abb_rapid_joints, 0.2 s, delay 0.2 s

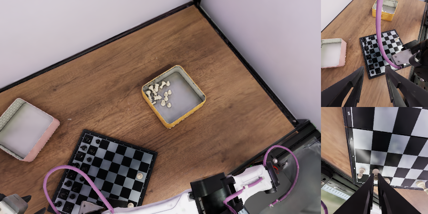R joints 73 138 122 -73 0 25, 134 144 43, -1 -1 -100, 75 -66 0, 7. L joints 18 78 69 -76 42 81, 258 272 204, 27 -61 -75, -91 -42 1, 43. Camera 152 -9 750, 29 -19 -94, -52 -86 2
T_ROB_R: MoveAbsJ [73.2,138.4,121.8,-73.5,0.0,24.8], vmax, fine, tool0;
T_ROB_R: g_MoveTo 7.0;
T_ROB_L: MoveAbsJ [18.3,78.1,68.9,-75.9,41.9,81.4], vmax, fine, tool0;
T_ROB_L: g_MoveTo 43.4;

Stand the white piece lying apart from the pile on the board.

T_ROB_R: MoveAbsJ [73.2,138.4,121.8,-73.5,0.1,24.8], vmax, fine, tool0;
T_ROB_R: g_MoveTo 23.1;
